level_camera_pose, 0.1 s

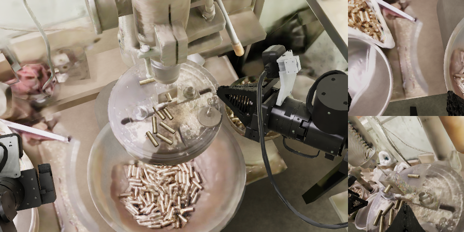R 82 571 311, -83 23 50, 54 50 68, 0. L -288 731 208, -12 88 47, 98 2 21, 94. Camera 1042, 0 90 43, 100 0 0
R521643328417523550554550568000 L428683302488588547598502521094

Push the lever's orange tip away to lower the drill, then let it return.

R523634326409508541541540582000
